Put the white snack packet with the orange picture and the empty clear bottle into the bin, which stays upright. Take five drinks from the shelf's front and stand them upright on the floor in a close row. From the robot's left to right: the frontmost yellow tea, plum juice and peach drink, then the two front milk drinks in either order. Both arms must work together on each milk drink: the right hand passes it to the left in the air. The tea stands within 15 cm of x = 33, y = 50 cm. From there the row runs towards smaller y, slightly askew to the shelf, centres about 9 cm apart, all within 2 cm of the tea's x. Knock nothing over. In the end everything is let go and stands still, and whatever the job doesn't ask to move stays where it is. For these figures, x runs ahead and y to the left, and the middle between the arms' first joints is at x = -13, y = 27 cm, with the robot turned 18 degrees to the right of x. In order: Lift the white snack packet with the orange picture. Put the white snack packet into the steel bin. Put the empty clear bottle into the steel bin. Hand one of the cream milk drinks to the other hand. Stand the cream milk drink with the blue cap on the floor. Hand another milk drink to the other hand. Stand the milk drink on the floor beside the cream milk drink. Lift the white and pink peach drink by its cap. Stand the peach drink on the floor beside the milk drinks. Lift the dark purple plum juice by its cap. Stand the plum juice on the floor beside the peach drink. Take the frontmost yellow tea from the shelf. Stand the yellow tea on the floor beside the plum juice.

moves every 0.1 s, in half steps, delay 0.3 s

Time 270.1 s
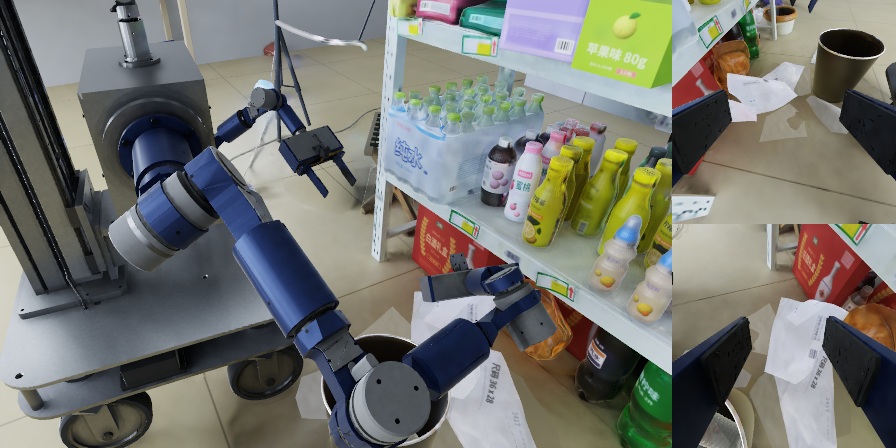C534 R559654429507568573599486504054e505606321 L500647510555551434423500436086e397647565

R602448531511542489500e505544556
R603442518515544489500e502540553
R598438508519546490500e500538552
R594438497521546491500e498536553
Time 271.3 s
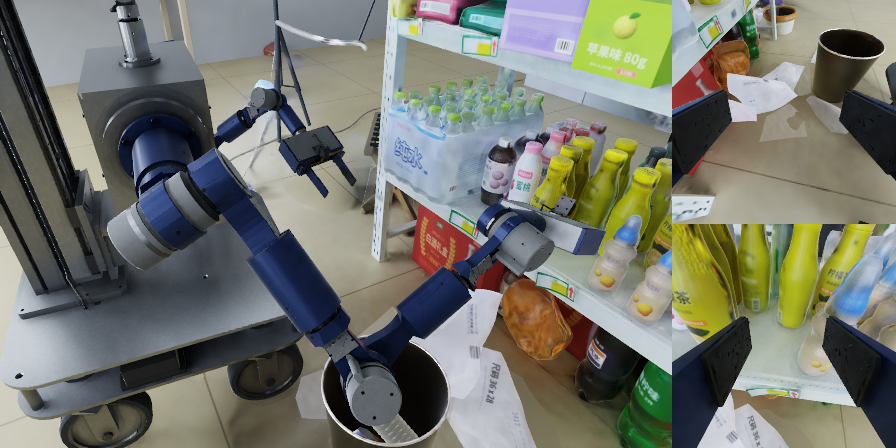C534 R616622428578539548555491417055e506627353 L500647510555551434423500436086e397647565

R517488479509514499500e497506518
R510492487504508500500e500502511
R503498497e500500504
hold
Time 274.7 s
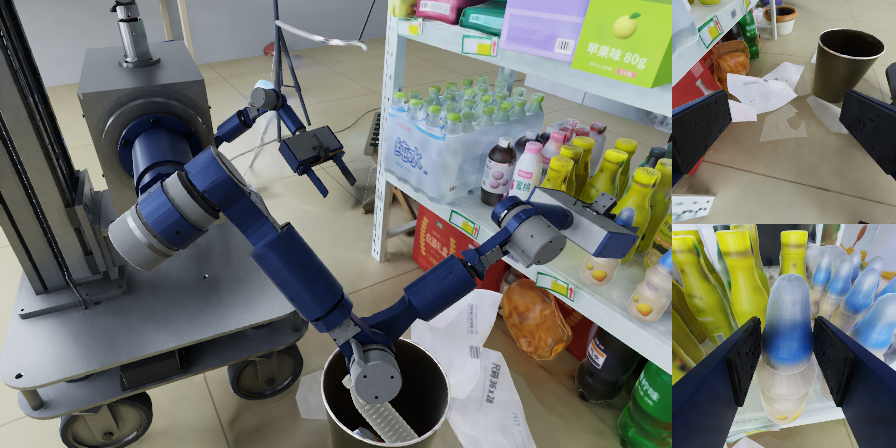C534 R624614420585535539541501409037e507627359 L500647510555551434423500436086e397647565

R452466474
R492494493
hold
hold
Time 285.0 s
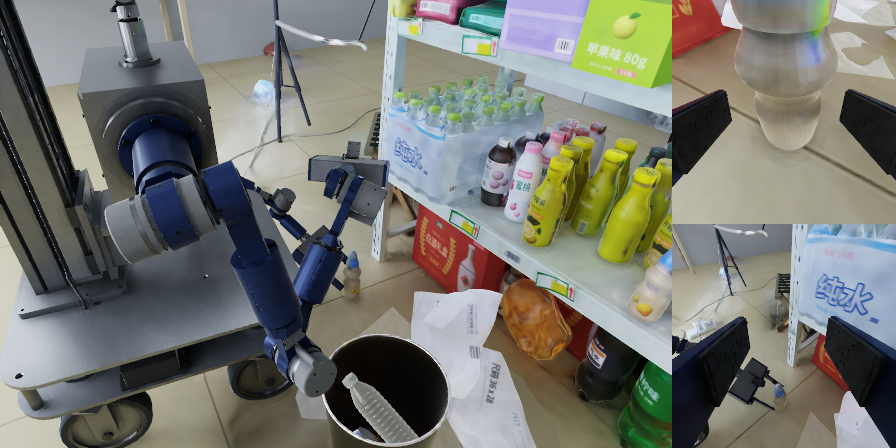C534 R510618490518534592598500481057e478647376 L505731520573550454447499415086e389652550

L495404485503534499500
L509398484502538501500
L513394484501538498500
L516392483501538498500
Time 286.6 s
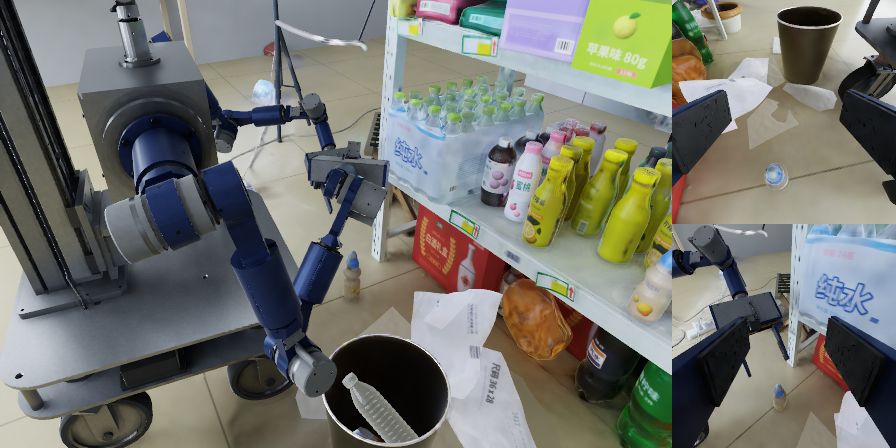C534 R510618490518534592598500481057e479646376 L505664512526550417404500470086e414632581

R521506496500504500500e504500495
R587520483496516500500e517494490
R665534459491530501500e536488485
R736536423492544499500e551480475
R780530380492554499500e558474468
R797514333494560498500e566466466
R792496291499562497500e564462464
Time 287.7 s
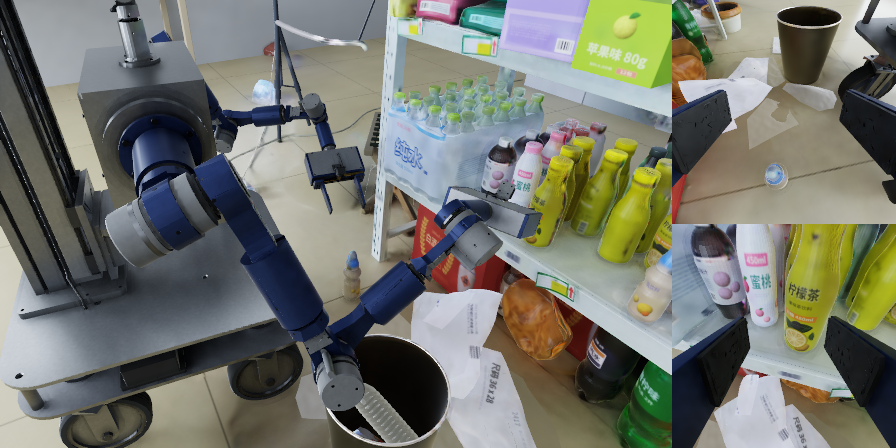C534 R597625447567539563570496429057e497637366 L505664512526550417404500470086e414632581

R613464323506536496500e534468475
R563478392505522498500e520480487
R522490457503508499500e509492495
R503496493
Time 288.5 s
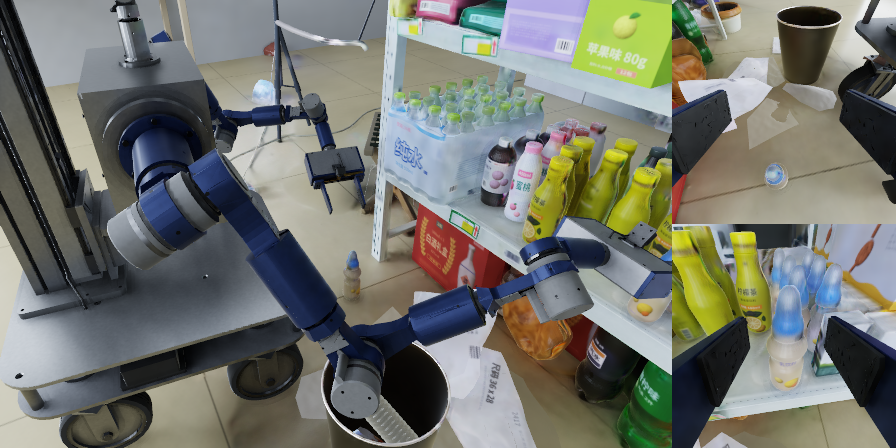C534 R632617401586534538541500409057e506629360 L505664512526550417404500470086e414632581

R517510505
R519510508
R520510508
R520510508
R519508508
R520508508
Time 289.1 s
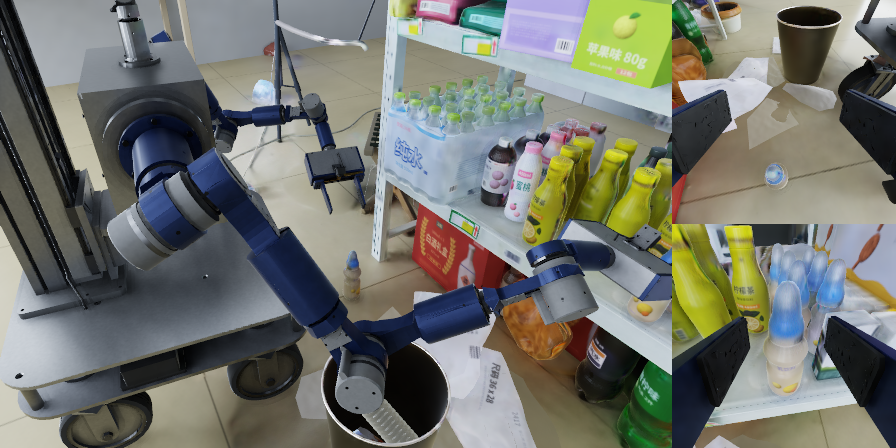C534 R636620402586534538541500409057e507628361 L505664512526550417404500470086e414632581

R520508510
R520508510
R520508508
R516506509
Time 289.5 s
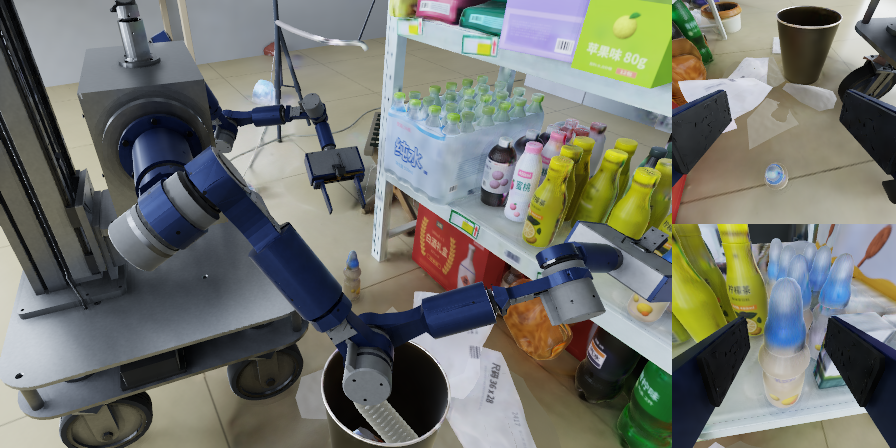C534 R640622403586534538541500409057e509626363 L505664512526550417404500470086e414632581

R512504507
R507502503500500500460
R502500501500500500460
R500500500500500500462
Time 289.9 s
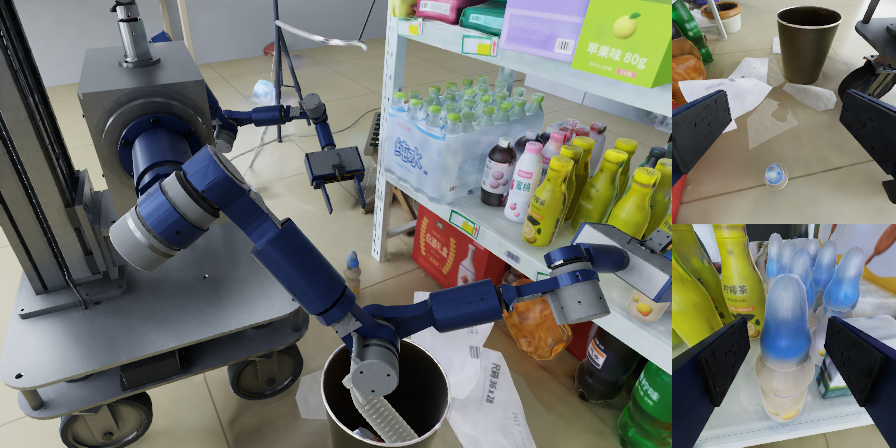C534 R644623405586534538541500409057e511624365 L505664512526550417404500470086e414632581

R500498500500500500462
R499500502500500500463
R500494500
R500488500
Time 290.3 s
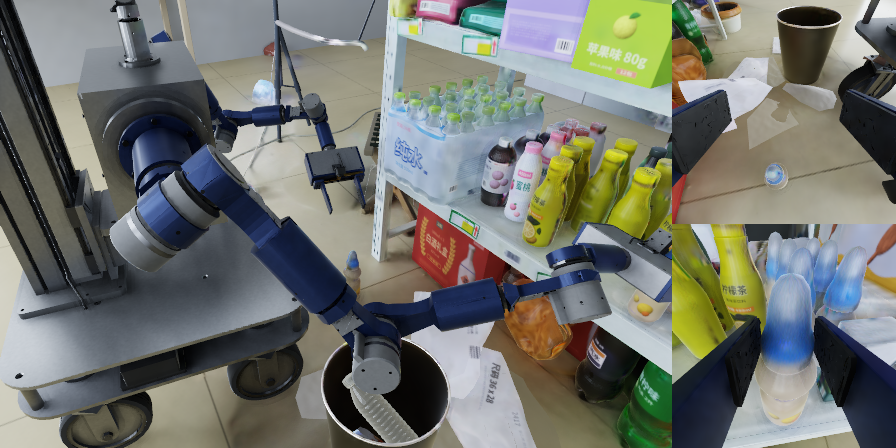C534 R644623405586534538541500409038e511624365 L505664512526550417404500470086e414632581

R491484494
R484482491
R468474483
R454464470
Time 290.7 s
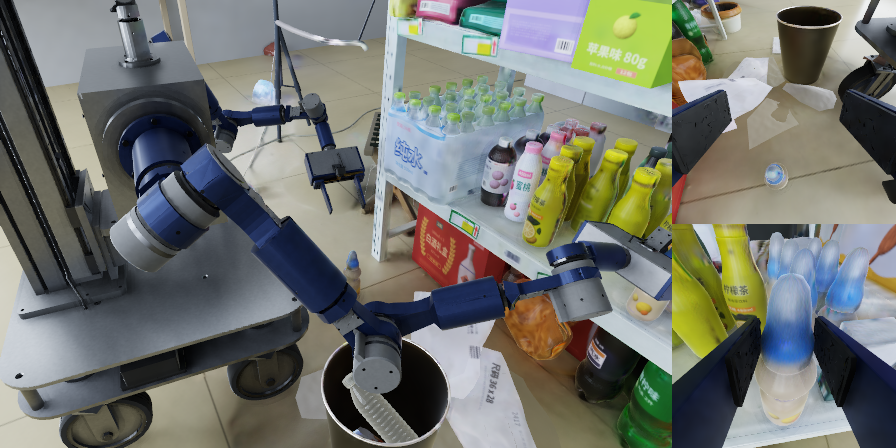C534 R643622406586535539541500409038e511624364 L505664512526550417404500470086e414632581

R436452461
R422446458
R417440455
R418444458
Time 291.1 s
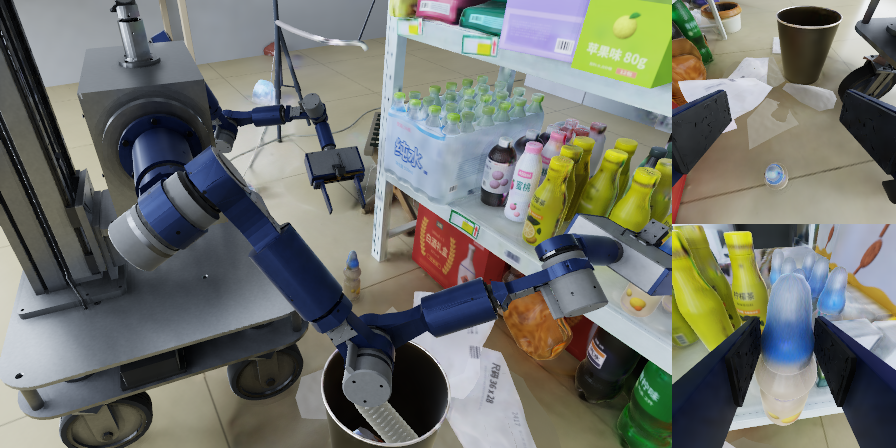C534 R633614400585535539541501409038e508627360 L505664512526550417404500470086e414632581

R451466476
R491494494
hold
hold
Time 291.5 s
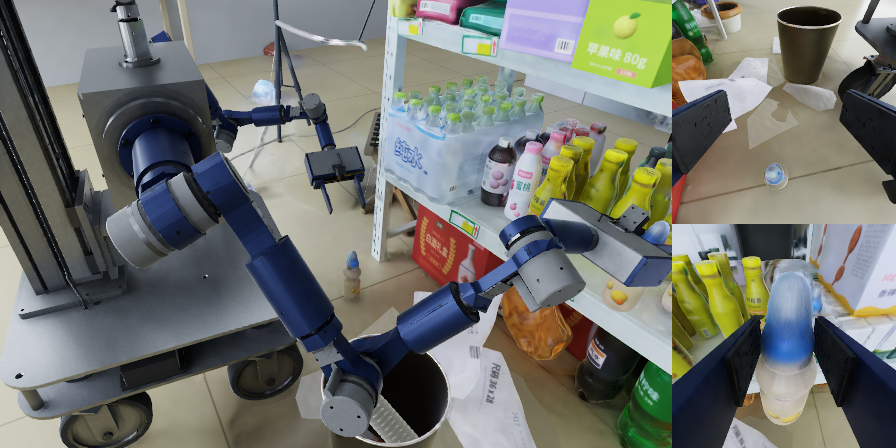C534 R619603392586534538541500409038e505629352 L505664512526550417404500470086e414632581

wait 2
R497510512499496502490e497502501
R487534547495490502490e491510507
R471566594492484503490e478524517
R450596635491476507490e468532526
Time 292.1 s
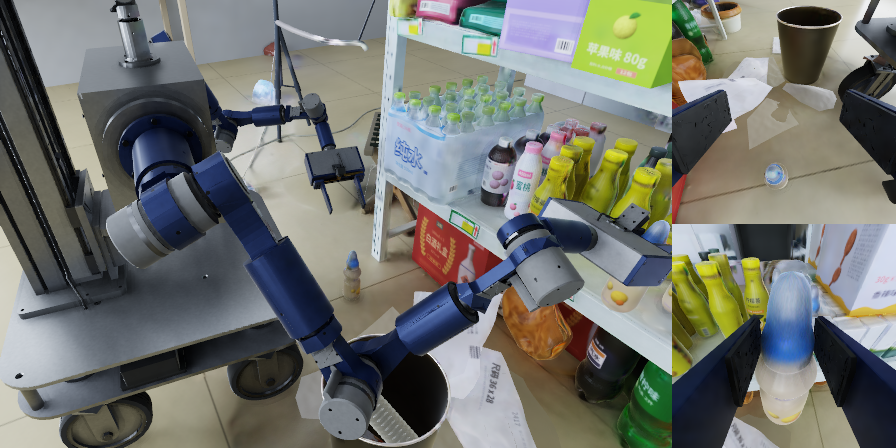C534 R618604392585535539542500409038e504630352 L505664512526550417404500470086e414632581

R422616671488466508490e459538533
R391624695489460506490e450542538
R359622710493456506490e440544541
R328612715496452505490e434542540
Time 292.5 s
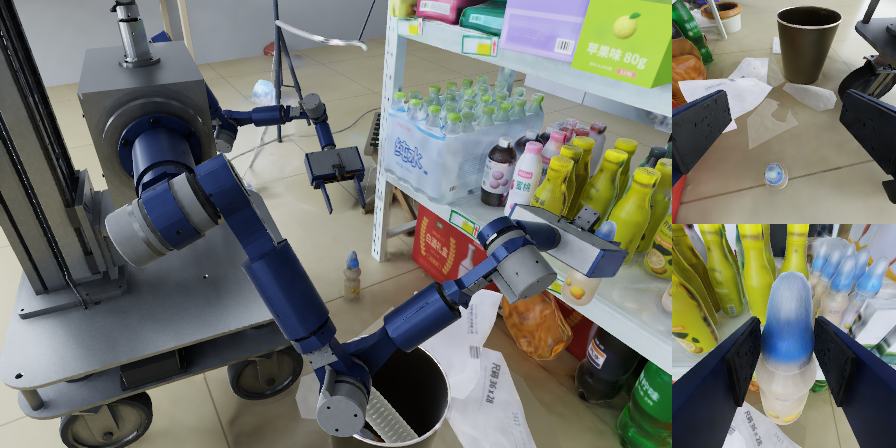C534 R608623420576542551557495418038e498636357 L505664512526550417404500470086e414632581

R299594712501450503490e432538539
R279570698506452502490e429532536
R271544675507454503490e432526535
R277516649513458501490e437522533
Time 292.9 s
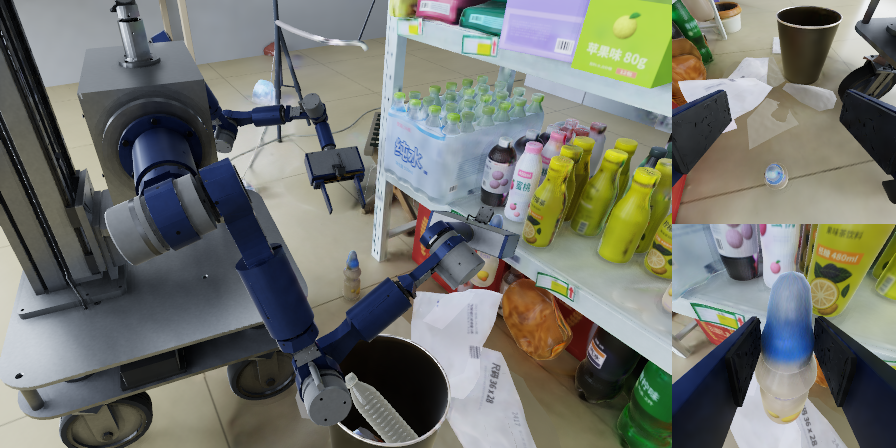C534 R572647465552545572582494443038e485644365 L505664512526550417404500470086e414632581

R298496619513464501490e445516525
R329484590513472501490e454510522
R373480563511480500490e464508515
R426484535507488499490e478504511
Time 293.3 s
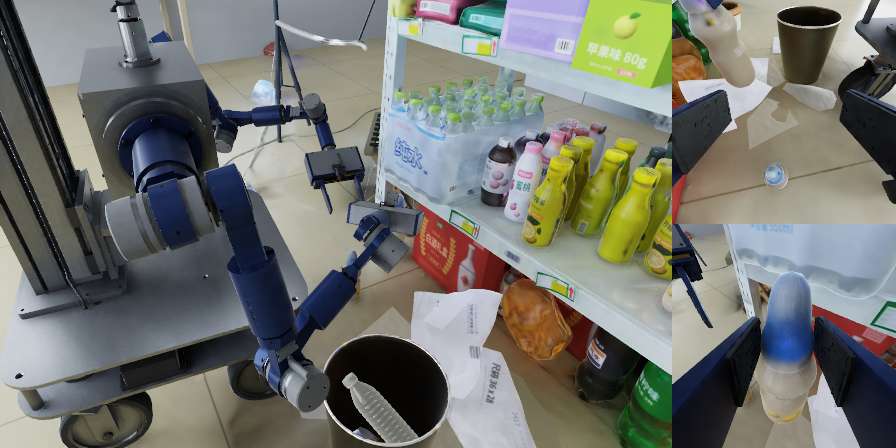C534 R525652498526540588596499472038e473649371 L505664512526550417404500470086e414632581

R474494511e492502503
R497500503
R500500500
hold
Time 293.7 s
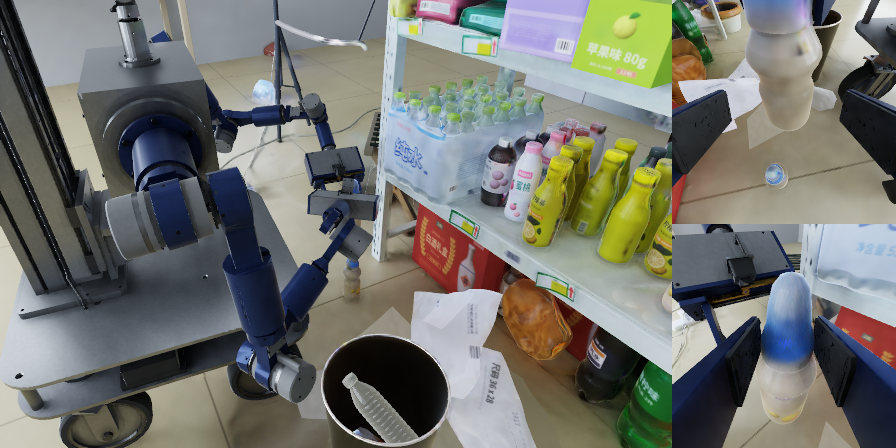C534 R507649506518535592598499481038e467650374 L505664512526550417404500470086e414632581

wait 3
L501506492500500500488
L503512482499500502488
L503514477499502502495
L504514480
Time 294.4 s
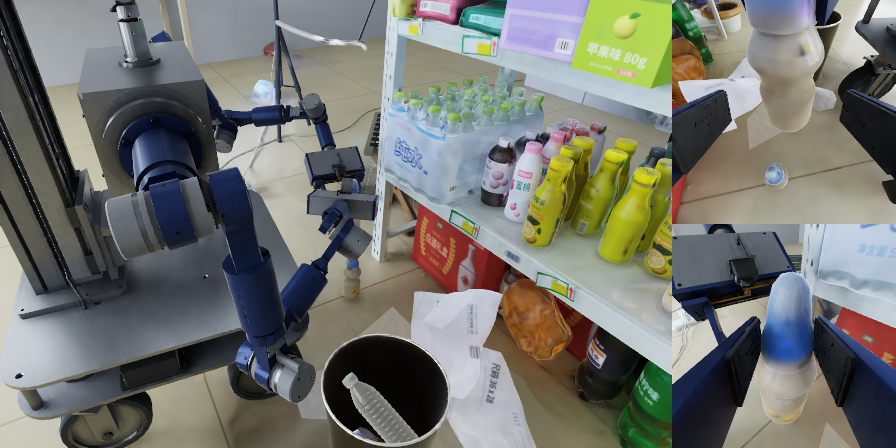C534 R507649506518535592598499481038e467650374 L505665512526550418404500471079e414632580

L504512480
L504512480
L506512479
L506512479
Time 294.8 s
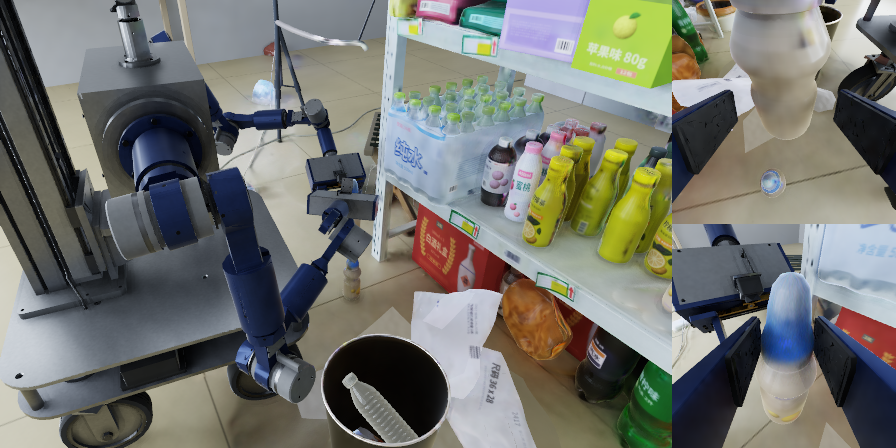C534 R507649506518535592598499481038e467650374 L505668507524550417404499471076e416633578

L505510483
L503508486
L502504494501500498460
L501500498501500498460
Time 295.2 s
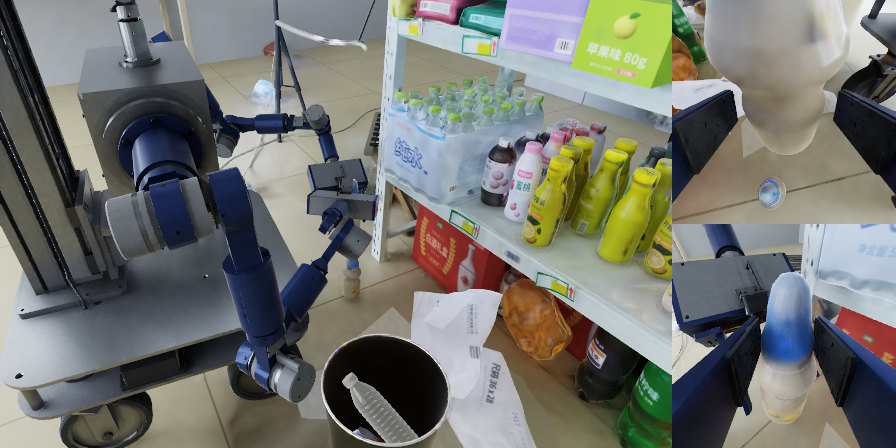C534 R507649506518535592598499481038e467650374 L507670503524550417404499471076e417634575

L500500500500500500460
L500500500500500500460
L500500500500500500460
R500500500500500500525
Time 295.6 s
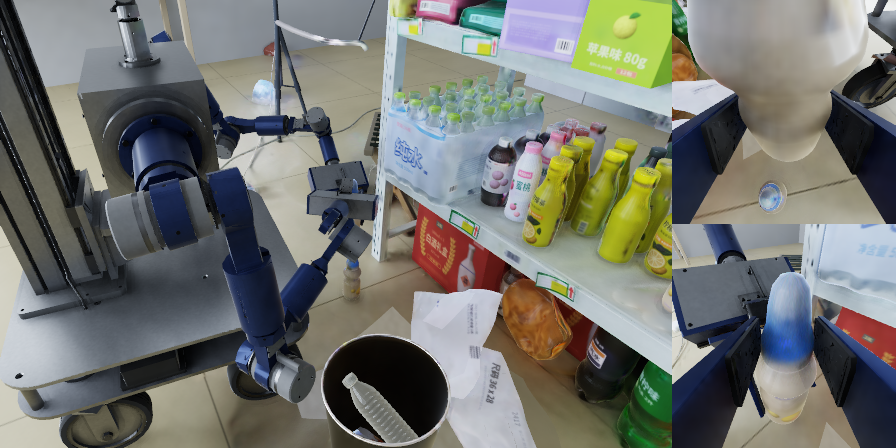C534 R507649506518535592598499481038e467650374 L507671502525550417404500471055e417634575

R500500500500500500525
R500498500500500500517
hold
hold
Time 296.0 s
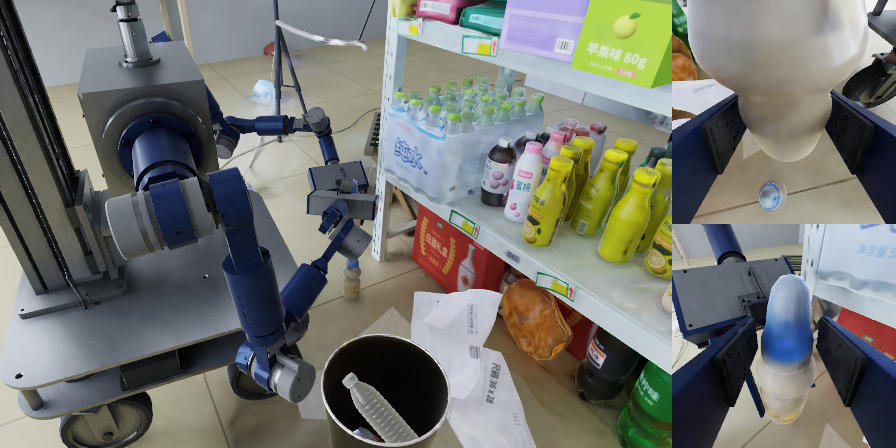C534 R507649506518535592598499481062e467650374 L507672503525551418404500471055e417634575

hold
R497494490 L494494509
R497488481 L489486517
R500474463 L480476533
R502464447 L473466545
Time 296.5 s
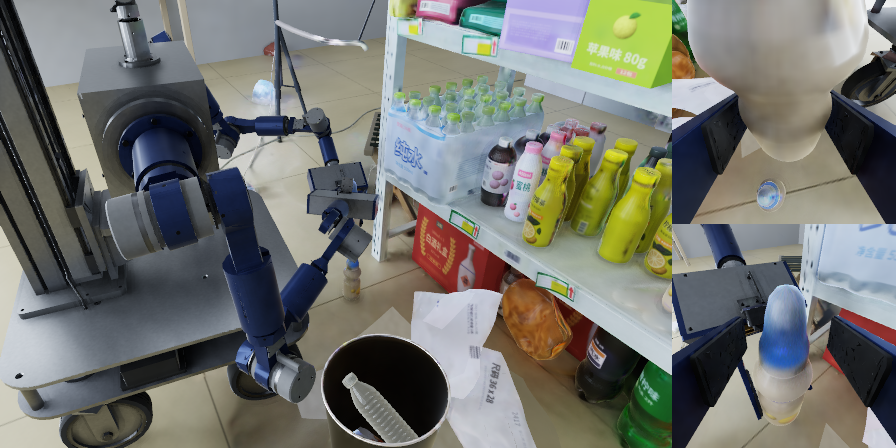C534 R507647506518534592598499481062e467650373 L506671503524551417404500472055e416634576

R518452434500516500492 L463454565500482500490
R530442426500532500492 L458446578500466500490
R542440424500536500500 L453450584502464501490
R552444430500538500500 L451452584501464503490
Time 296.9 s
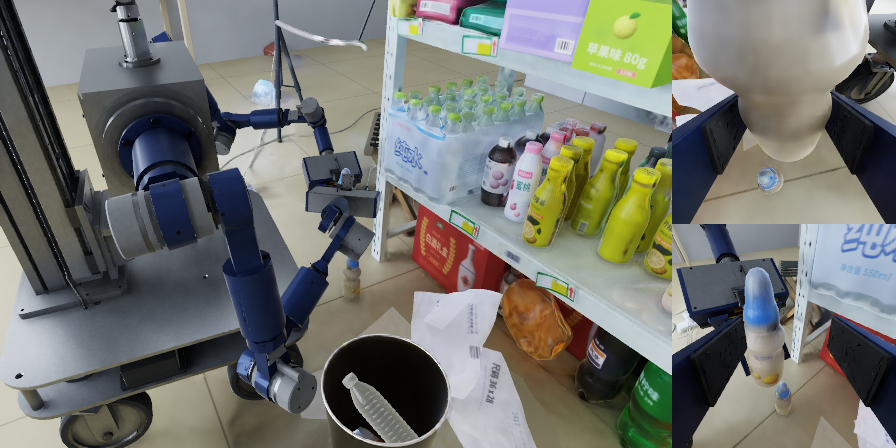C534 R509640495522534591597500476058e466651370 L501663512529551419406500466055e407633582

R533468462500522500500 L472470549500478500490
R507492492 L492498510
hold
hold
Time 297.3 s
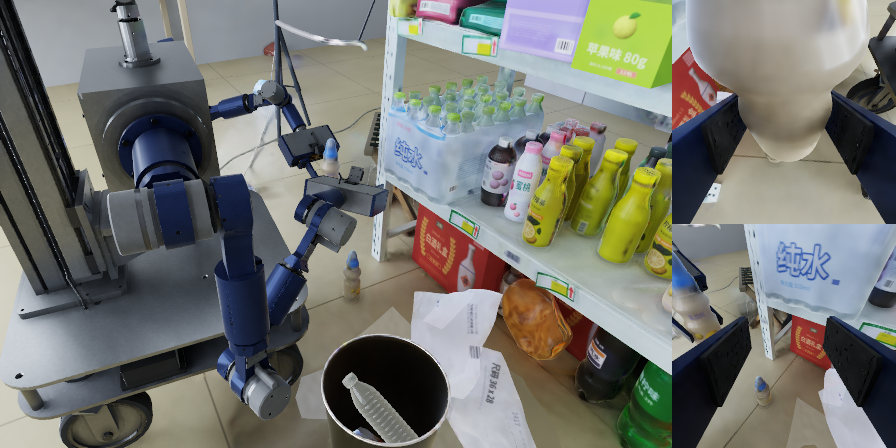C534 R517629483543534584589500455055e459652371 L493653528547551428417500445055e389633591

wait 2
L505506504e503502499
L516520513499498497490e502510490
L534538522498492495490e501520477
L545560533496488494490e500530463
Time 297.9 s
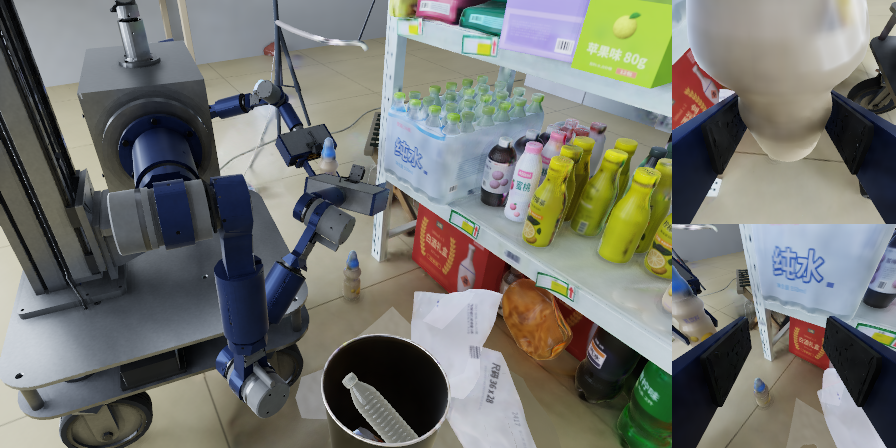C534 R517629483543534584589500455055e458652372 L493654527547551428417499445055e387633590

L544584540496486494490e500536452
L542606541496482494490e498538445
L532628539497480497490e497540438
L515640532498482499490e499538433
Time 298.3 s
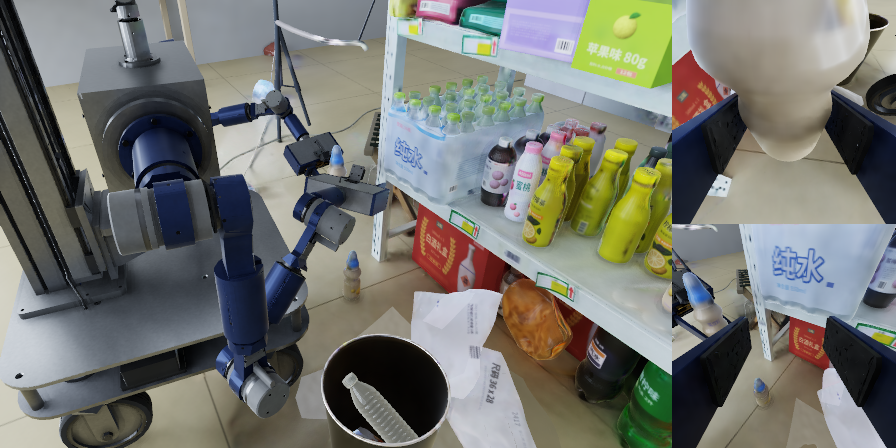C534 R517629483543534584589500455055e458652372 L501666535555547431421503439055e388638583

L496652520499482502490e498534430
L481656505498482506490e496530429
L465650490499484508490e496524436
L455636477501488509490e494520439
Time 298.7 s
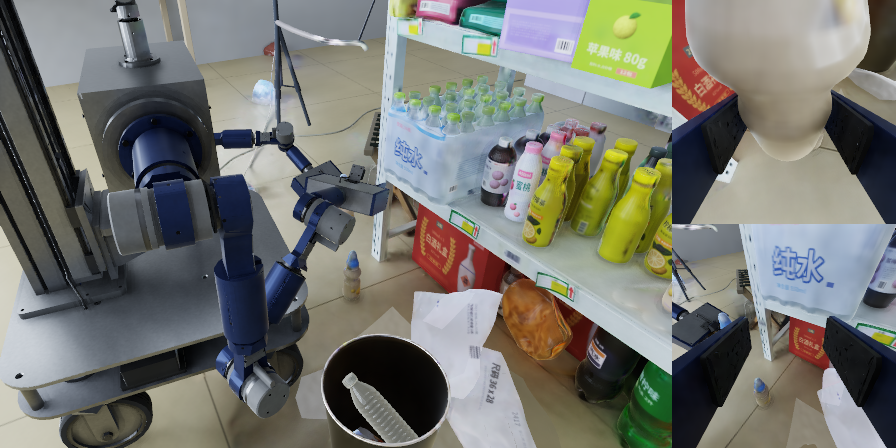C534 R517629483543534584589500455055e458652372 L505696542565546439430505429055e387646570

L451612472501492509490e496514451
L459584473499494508490e498510462
L475548481498496504490e500506478
L490516492e499502491
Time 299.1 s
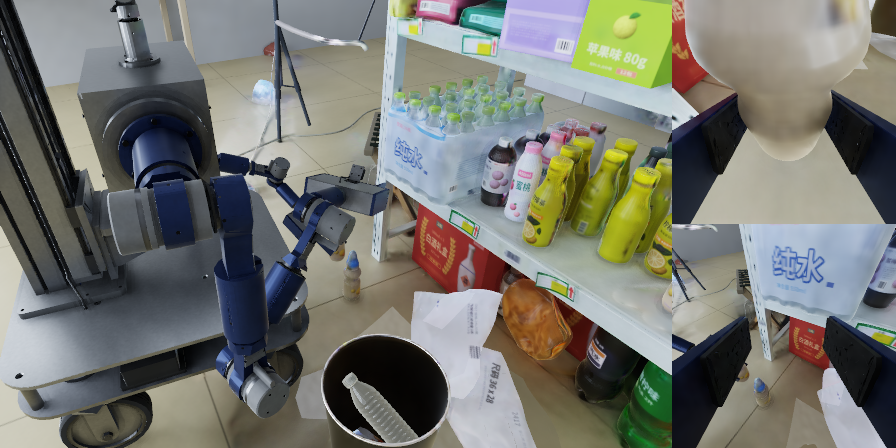C534 R517629483543534584589500455055e458652372 L496725538567550445436501423055e386650558

hold
hold
hold
hold
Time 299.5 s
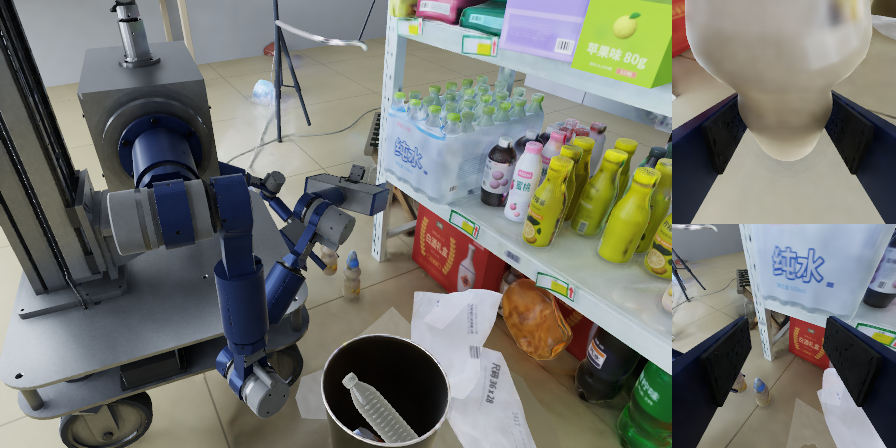C534 R517629483543534584589500455055e458652372 L493731536568551447438500422055e386652554

hold
L502508496
L507516494
L509518493
L509516493
L507516492
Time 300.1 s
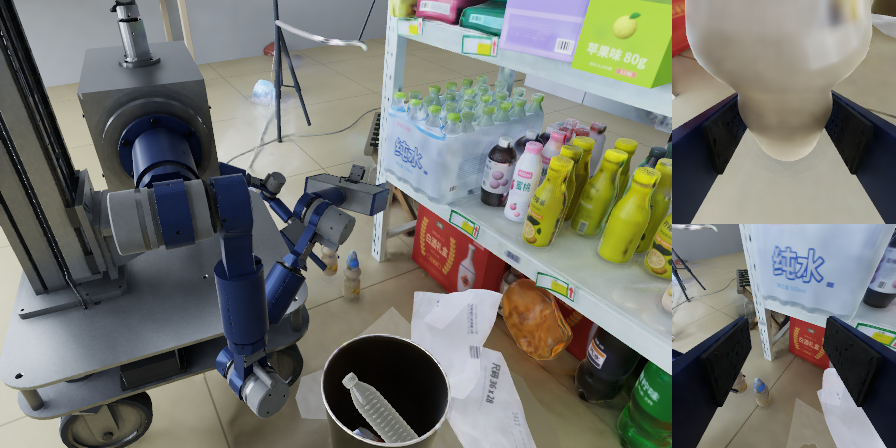C534 R517629483543534584589500455055e458652372 L493733535567551446438500422055e387651554

L507518492
L507514494
L506510496
L503506499500500500533
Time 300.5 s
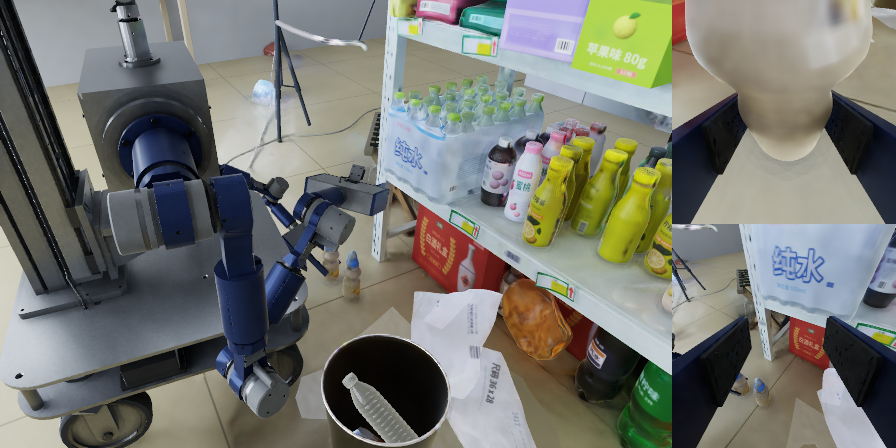C534 R517629483543534584589500455055e458652372 L494737534568551447438500422055e392651553

L502500501500500500533
L500500500500500500521
hold
hold
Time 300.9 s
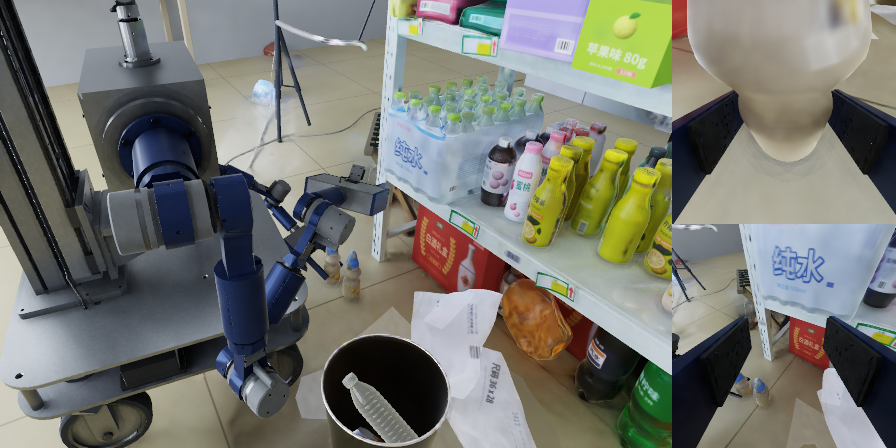C534 R517629483543534584589500455055e458652372 L495738533568550446438500421086e394650553

hold
L493492506
L485486511
L471472523
L457464532
L453442531
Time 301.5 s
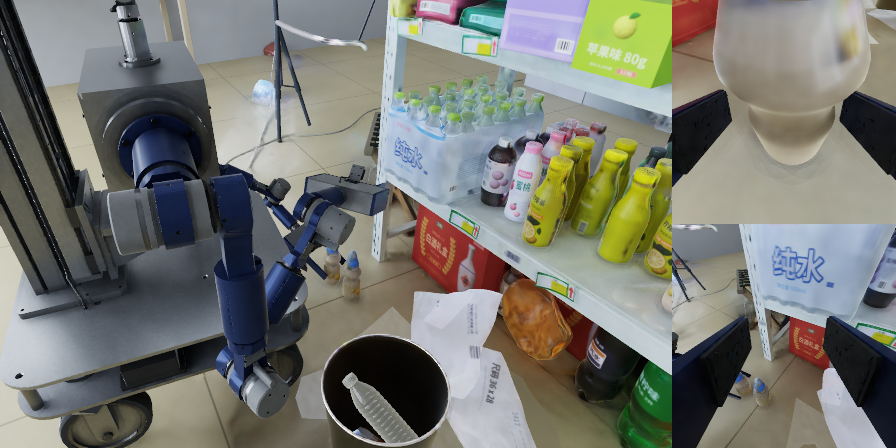C534 R517629483543534584589500455055e458652372 L495735535569550447439500421086e390651554

L455422527
L477410497502512501500
L504406469502522501500
L518400460501524498500
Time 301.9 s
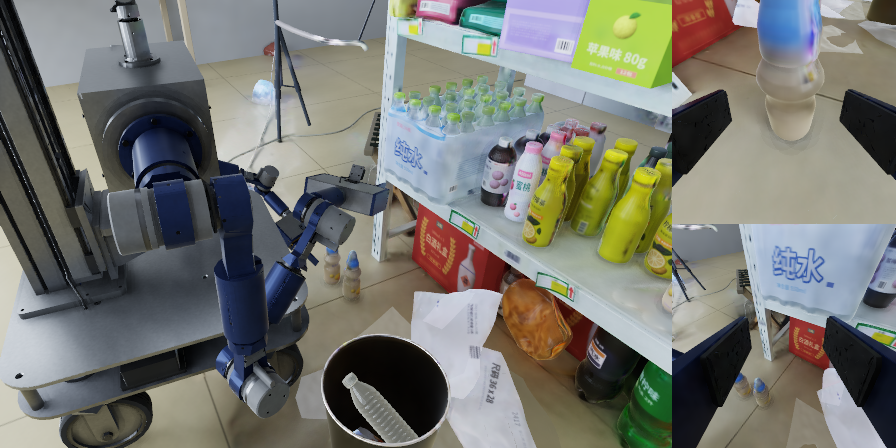C534 R517629483543534584589500455055e458652372 L487722541569550447439500421086e378651557

L518404460500522500500
L521404459502522501500
L521402459503524499500
L521400459501524498500
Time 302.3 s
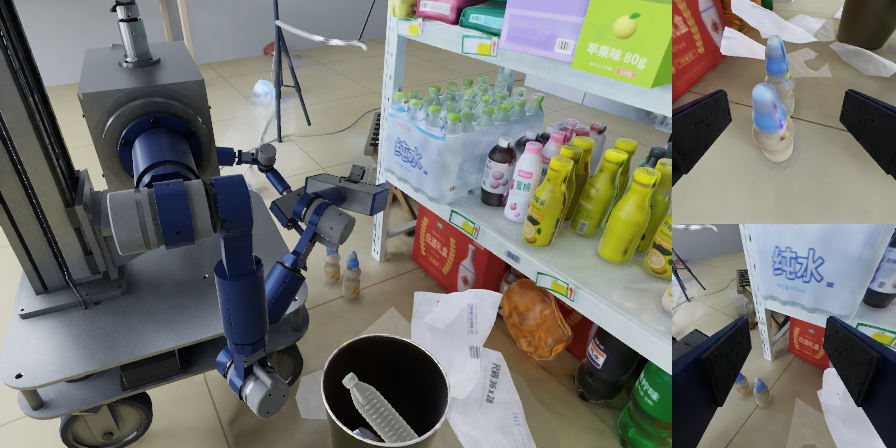C534 R517629483543534584589500455055e458652372 L488702533559550436427499432086e376649564

L523402460500522500500
L523400460501522498500
L523400460501524498500
L524402458500524500500
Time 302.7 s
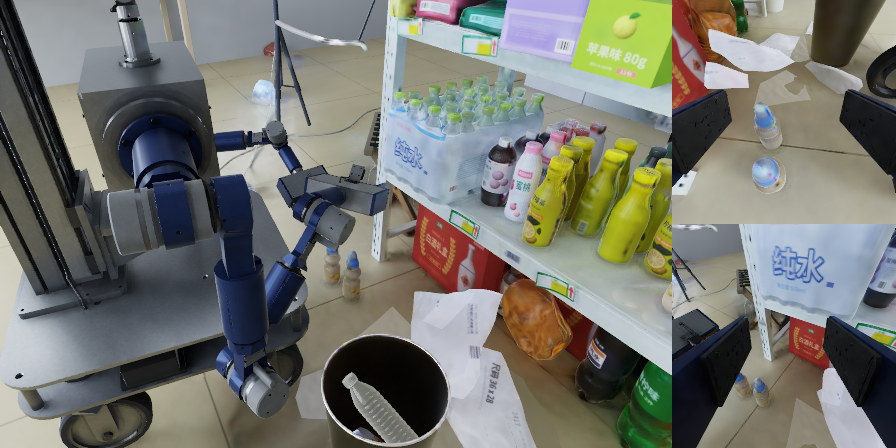C534 R517629483543534584589500455055e458652372 L493681524546550427416498446086e387646571

L524400458501522498500
L514442476501512498500
L504484495
hold
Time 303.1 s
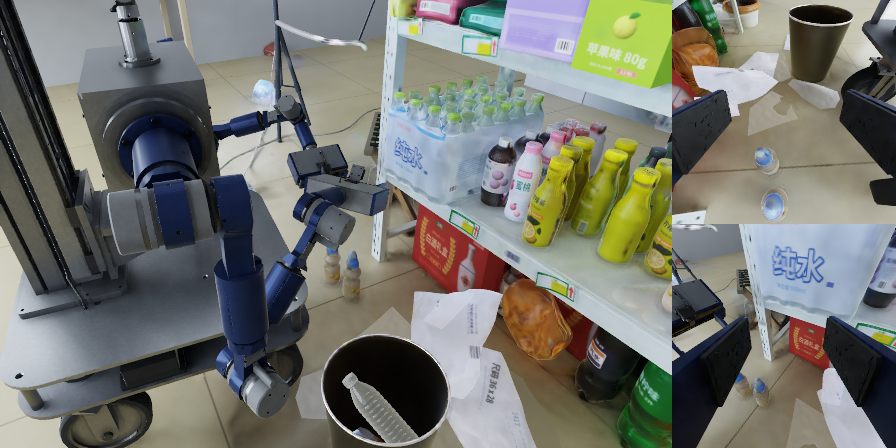C534 R517629483543534584589500455055e458652372 L498659515533550420408499461086e400641576

hold
hold
R516500502498504499500e507498505
R561502505498510499500e528494520
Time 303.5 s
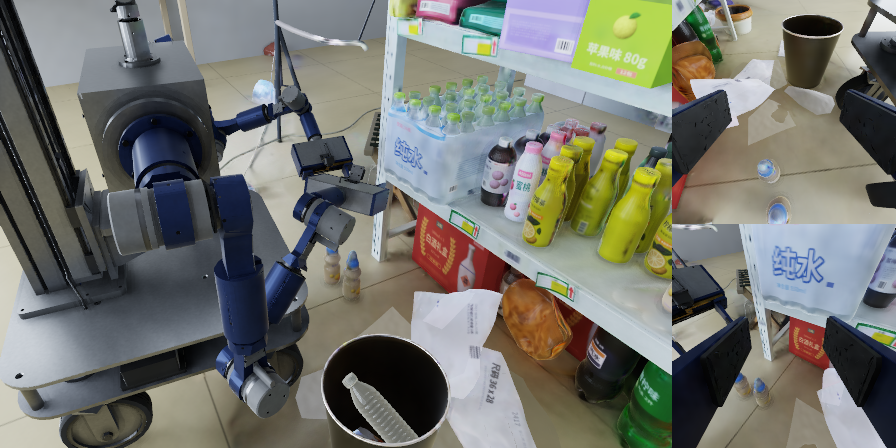C534 R517629483543534584589500455055e460652373 L498657514532550420407500462086e405639576

R615498510497520497500e554486537
R660486511497528497500e579474556
R688466510497534497500e595460569
R699448505499536497500e601444576
R690432500501534498500e597432574
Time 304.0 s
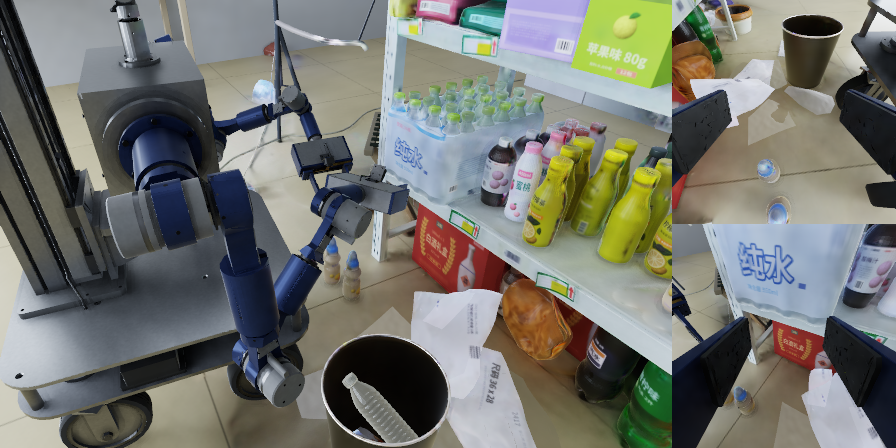C534 R539629484554536576582498443055e470648380 L498657514532550420407500462086e405639576

R675420495503532499500e592422570
R649414496504528500500e578418562
R614424497504522502500e561424551
R579436497504516500500e543438537
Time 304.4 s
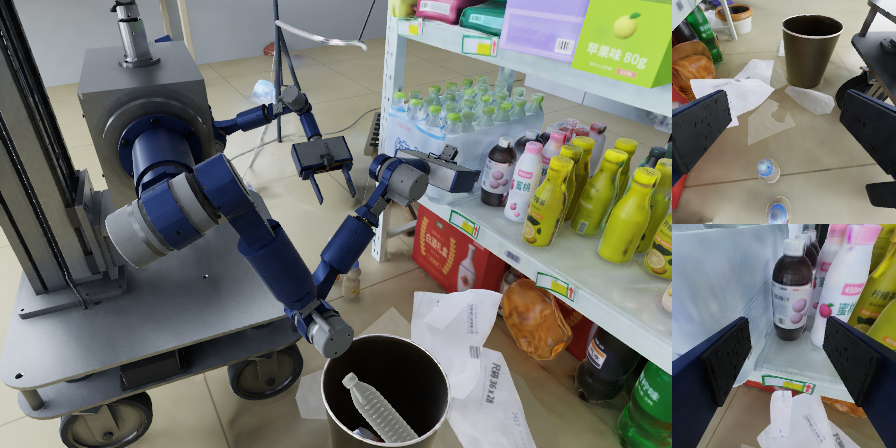C534 R580617484572535559564497423055e489636394 L498657514532550420407500462086e405639576

R545458501503510499500e523462522
R514482502e510484508
R502496501
hold
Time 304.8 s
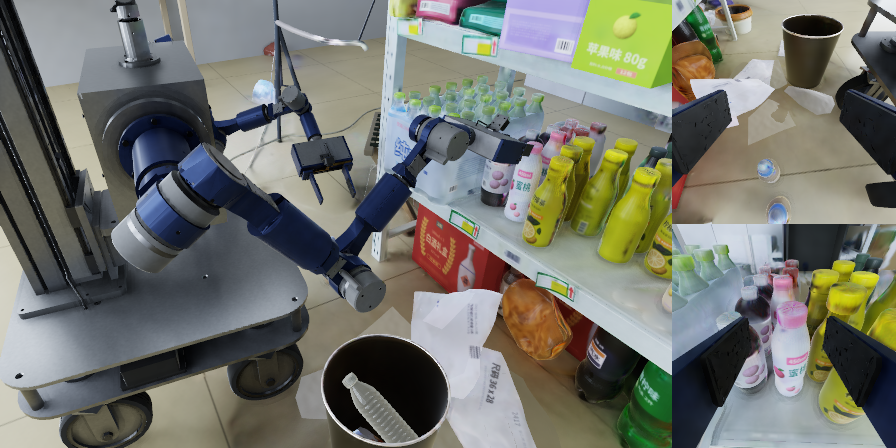C534 R599603483580534550554500416055e499624402 L498657514532550420407500462086e405639576

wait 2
R509506504
R516510509
R520510510
R520510510
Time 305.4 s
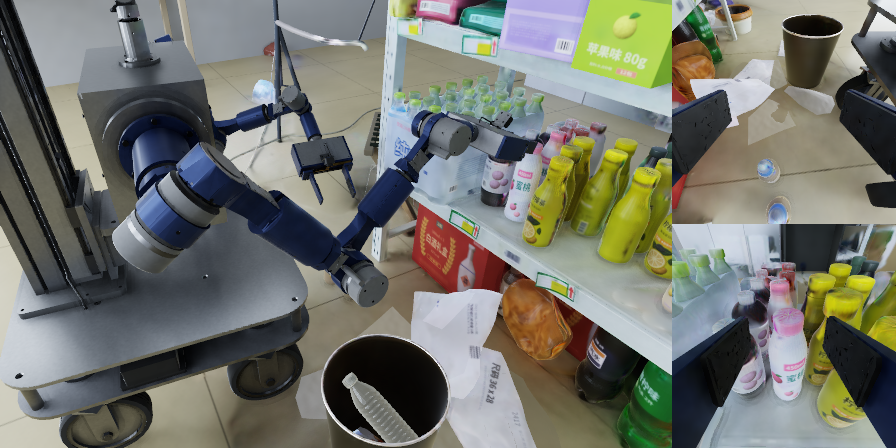C534 R600604484580534550553500415055e500622403 L498657514532550420407500462086e405639576

R520510510
R520510510
R521508513
R519508512
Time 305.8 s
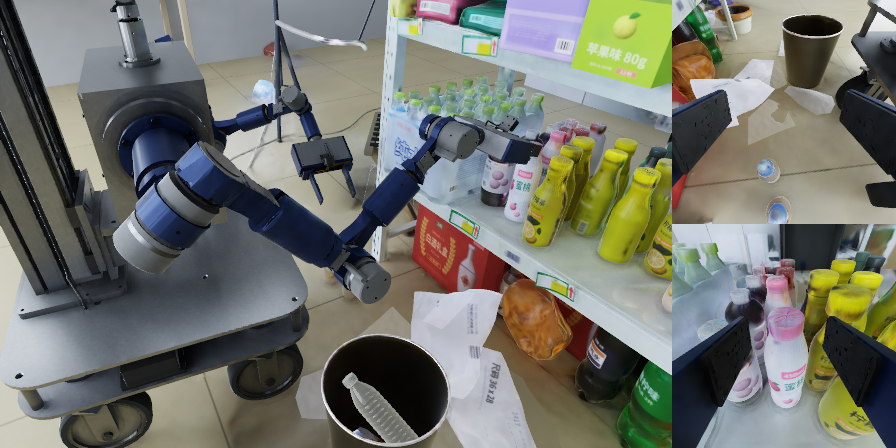C534 R604606486580534550553500415055e501620404 L498657514532550420407500462086e405639576

R519508512
R519508512
R515506510
R514504508
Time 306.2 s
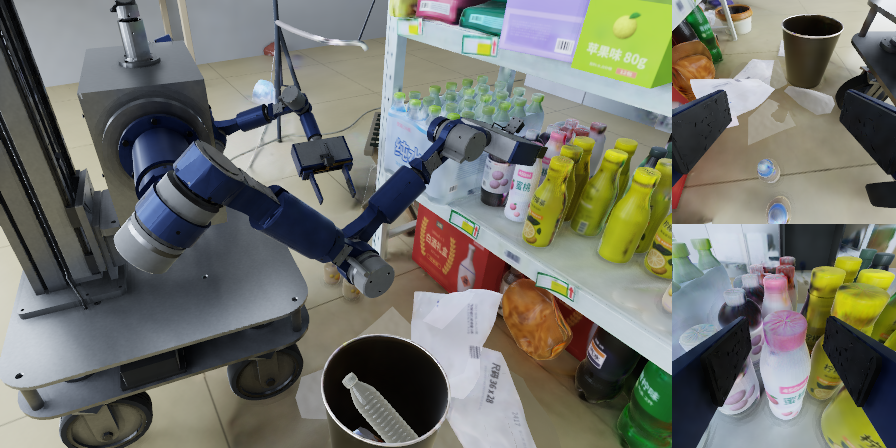C534 R608608488580534550553500415055e503618405 L498657514532550420407500462086e405639576

R507502505500500500460
R502500501500500500460
R500500500500500500464
R500500500500500500464
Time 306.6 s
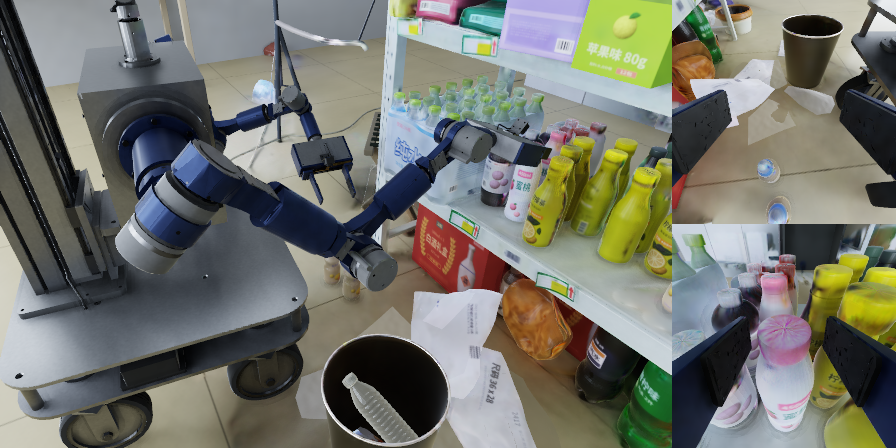C534 R611610490580534550553500415037e503616406 L498657514532550420407500462086e405639576

R500500500500500500464
R500494500
R500488500
R491486494
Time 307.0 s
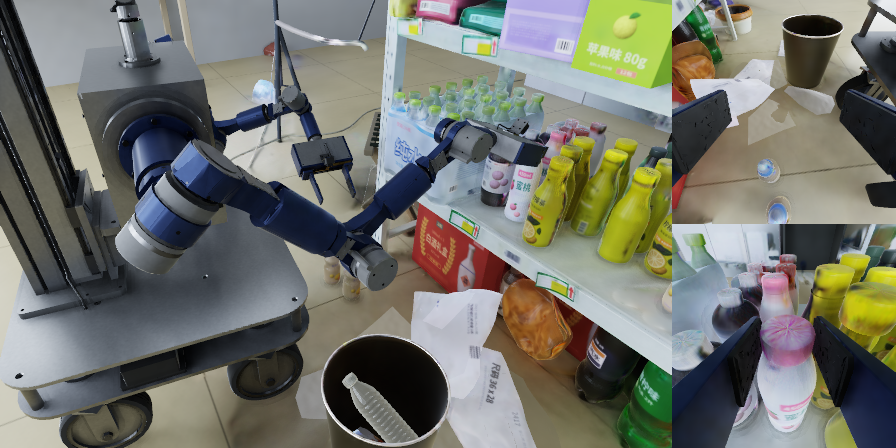C534 R611610490580534550553500415036e504616406 L498657514532550420407500462086e405639576

R482482491
R466470482
R454462475
R438452466
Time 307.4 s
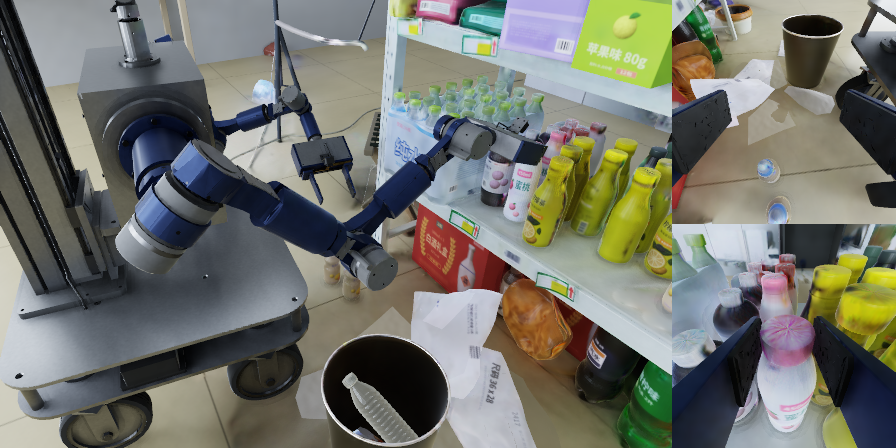C534 R609608489579535550553500415036e503617405 L498657514532550420407500462086e405639576

R424442458
R416436457500484500490
R414438461500468500490
R416440464501462498490
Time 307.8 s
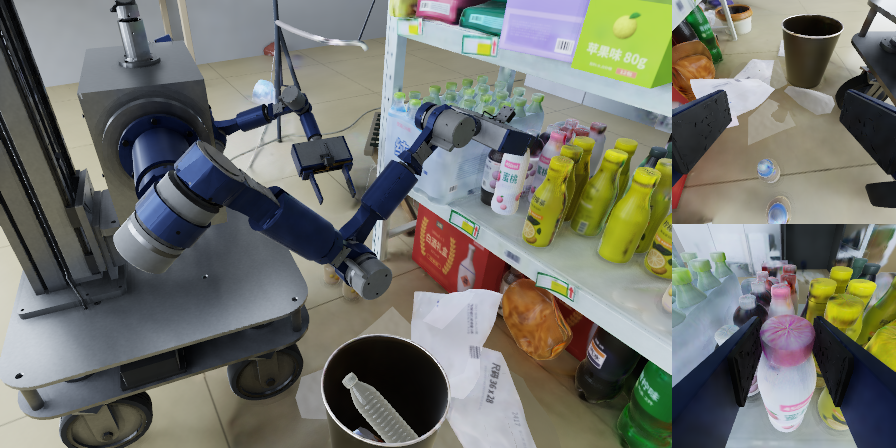C534 R595598482579535550554500416036e502620402 L498657514532550420407500462086e405639576

R414436461501462498490
R453462477500478500490
R490488494
hold
